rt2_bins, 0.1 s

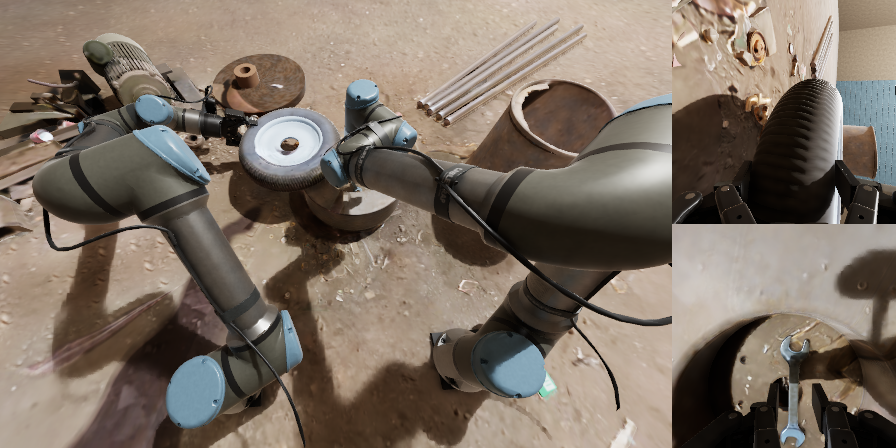R 568 -66 97, 0 0 -100, -38 93 0, 34. L 761 269 131, 8 -93 -35, 3 -35 94, 75. Camera 63 28 772, 44 -2 -90, -7 -100 -1

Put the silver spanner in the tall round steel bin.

0 128 128 126 128 128 128 157 128 128 128 128 128 128 70
